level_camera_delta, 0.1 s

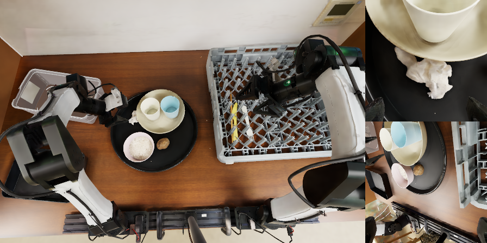R 196 529 266, -66 75 3, 74 65 -16, 91. L -242 718 322, 58 80 17, 29 -1 -96, 73. Camera 794, 0 93 37, 100 0 0

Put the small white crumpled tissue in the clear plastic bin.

R500500500500500500501 L512513498500496496501
